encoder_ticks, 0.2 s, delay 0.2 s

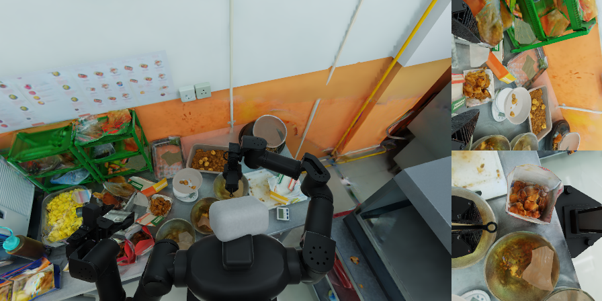R joints -87 -23 85 -90 -7 -19 97, 377 -2 198, -22 3 -97, 7 100 1, 5. L joints 24 25 73 -153 -5 78 -95, 264 456 296, 77 -26 -58, -34 -94 -1, 92. Camera -114 29 1268, 56 -1 -83, -2 -100 -1
1062,1782,3012,1019,1970,1833,3148,5,2324,2334,2880,311,1986,2932,967,92

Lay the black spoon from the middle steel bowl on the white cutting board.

1077,1680,3071,1126,1990,1522,3132,0,2324,2334,2880,311,1986,2932,967,92
